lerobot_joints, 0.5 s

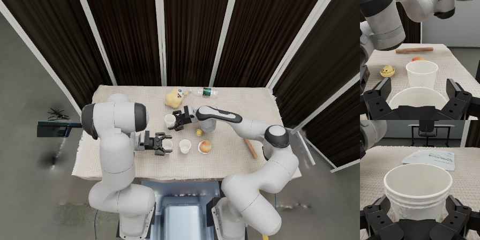R joints -48 90 65 -115 -7 152 -148, 521 108 45, -13 94 -31, 99 14 -1, 80. L joints -4 28 16 -148 -85 90 131, 347 83 89, 8 -99 -13, -100 -8 0, 80. Camera -114 42 1134, 52 -1 -86, 3 -100 3
{"right_j1.pos": -47.6, "right_j2.pos": 90.0, "right_j3.pos": 65.3, "right_j4.pos": -114.6, "right_j5.pos": -7.3, "right_j6.pos": 152.4, "right_j7.pos": -148.3, "right_grip.pos": 94, "left_j1.pos": -4.3, "left_j2.pos": 27.8, "left_j3.pos": 15.8, "left_j4.pos": -148.5, "left_j5.pos": -84.9, "left_j6.pos": 89.8, "left_j7.pos": 130.8, "left_grip.pos": 94}

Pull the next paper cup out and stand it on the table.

{"right_j1.pos": -52.4, "right_j2.pos": 88.0, "right_j3.pos": 65.9, "right_j4.pos": -116.0, "right_j5.pos": -7.4, "right_j6.pos": 148.7, "right_j7.pos": -148.1, "right_grip.pos": 94, "left_j1.pos": -1.8, "left_j2.pos": 20.8, "left_j3.pos": 19.4, "left_j4.pos": -150.7, "left_j5.pos": -78.3, "left_j6.pos": 89.0, "left_j7.pos": 126.7, "left_grip.pos": 94}
